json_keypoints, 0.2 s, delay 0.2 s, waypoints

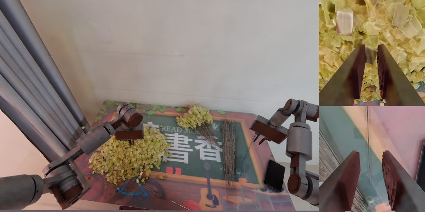R 515 -573 107, 0 0 -100, -65 -76 0, 22. L 510 157 84, -1 0 -100, 6 -100 0, 12. Base. Camera 61 0 884, 68 0 -73, 0 -100 0
{"right": {"points": [515.7, -573.5, 227.0, 529.0, -557.4, 107.0, 501.9, -589.4, 107.0]}, "left": {"points": [511.2, 157.0, 204.0, 511.3, 141.2, 84.0, 509.4, 173.0, 84.0]}, "base": [0.0, 0.0, 0.000]}

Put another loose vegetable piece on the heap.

{"right": {"points": [515.5, -574.2, 226.7, 528.5, -557.1, 106.9, 502.2, -589.1, 106.6]}, "left": {"points": [511.8, 158.4, 204.2, 511.9, 143.3, 84.2, 510.1, 173.7, 84.2]}, "base": [-0.1, 0.0, 0.001]}
